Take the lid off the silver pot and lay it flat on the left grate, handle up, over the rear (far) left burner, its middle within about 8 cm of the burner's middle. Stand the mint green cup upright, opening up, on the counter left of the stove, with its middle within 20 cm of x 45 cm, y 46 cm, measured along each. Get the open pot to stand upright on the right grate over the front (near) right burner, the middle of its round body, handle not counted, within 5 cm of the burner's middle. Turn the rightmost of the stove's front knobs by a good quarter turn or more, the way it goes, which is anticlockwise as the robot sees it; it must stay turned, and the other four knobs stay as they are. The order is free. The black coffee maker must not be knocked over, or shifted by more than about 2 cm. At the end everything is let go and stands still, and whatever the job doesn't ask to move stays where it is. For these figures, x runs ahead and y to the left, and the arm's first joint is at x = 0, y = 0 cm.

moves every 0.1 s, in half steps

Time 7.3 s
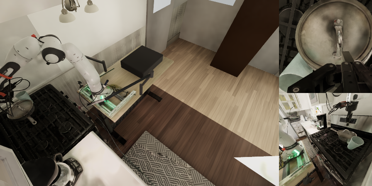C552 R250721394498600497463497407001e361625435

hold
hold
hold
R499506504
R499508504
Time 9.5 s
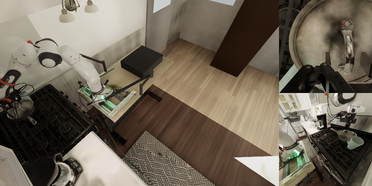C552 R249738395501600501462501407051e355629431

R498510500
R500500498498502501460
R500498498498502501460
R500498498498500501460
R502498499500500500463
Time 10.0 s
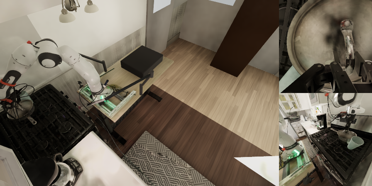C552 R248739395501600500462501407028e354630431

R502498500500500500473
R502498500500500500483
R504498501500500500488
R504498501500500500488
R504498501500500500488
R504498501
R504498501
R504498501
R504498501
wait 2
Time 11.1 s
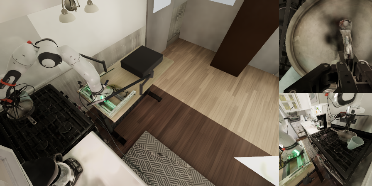C552 R248739395500600500462500408013e355629431

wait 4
R500490500
R500480500
R500462500
R498444500
R498426500
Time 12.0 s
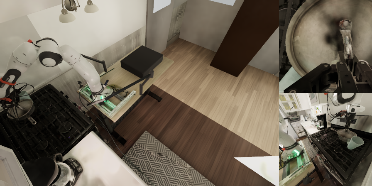C552 R249736395500600499462500408013e356628432

R496412499
R494422501
R491436502
R491460504
R488478505
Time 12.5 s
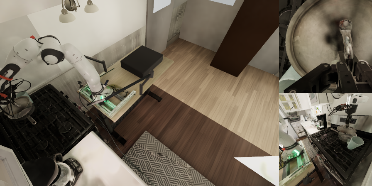C552 R250725394500600498462498407013e359626434

R486488505
R486492505
R486492505
R486492505
R485492505
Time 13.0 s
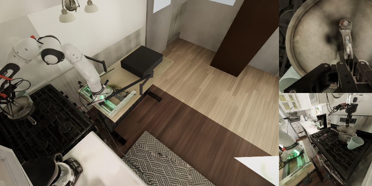C552 R250724395501600499463499407013e359626434

R487496501
R490502500
R495506497
R497506497
hold
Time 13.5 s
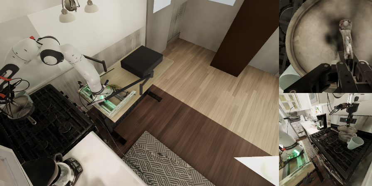C552 R248724395501600500462501407013e358626433

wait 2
R502496500
R504498501
R504498501
R504498501
R504498501
R504498501
R504498501
R515498489500498500490
R526498475500494502490
R552498446500488502490
R574498423499482504490
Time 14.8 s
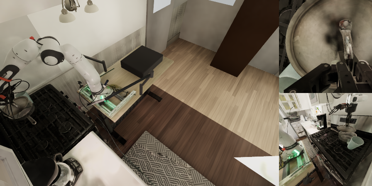C552 R251724390501600501465501406013e360626432

R598500398499476506490
R614500381498472510490
R622500375496470509490
R626500376495470511490
R624500377495470511490
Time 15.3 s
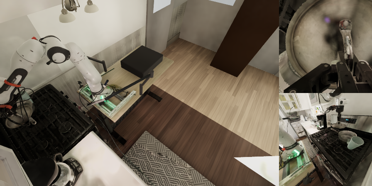C552 R272723366498600501483501401013e369622431

R621500381495470511490
R617502380496470509490
R614502381496470509490
R604504389496470509490
R595508395496472509490
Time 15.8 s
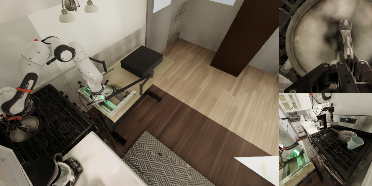C552 R296723342494600500504500400013e375621428

R573526417496478509490
R555546433496482507490
R531590458497490505490
R513628472497494503490
R500648484
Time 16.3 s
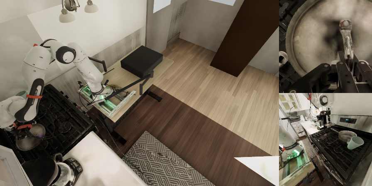C552 R306734332491600499513500401013e376623423

R495654488
R494634490
R494612490
R494582492
R491562494
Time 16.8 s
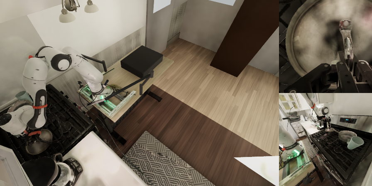C552 R306757332491600499514500401013e370629415

R493546494495502503490
R493538494495502503490
R495526497
R495518497
R495512497495500503532
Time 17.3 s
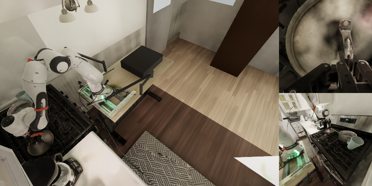C552 R306762331491600499513500401013e368631413

R495508497495500503532
R497508497495500503530
R498508500498500501521
R500510502498500501511
R501510502
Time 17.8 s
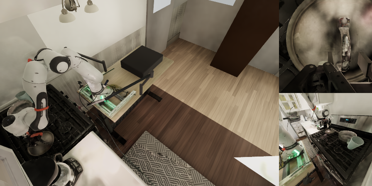C552 R305762331490599497513498401045e368631413

R501508502
R500504502
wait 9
R499484498
R499470498
R500442498
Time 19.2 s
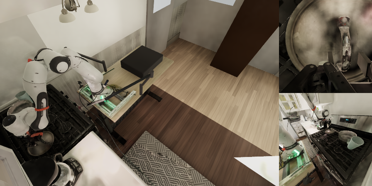C552 R305762331489599496513498401044e368631413

R503418503
R506412510
R507414516
R503412530
R497406540503498495500
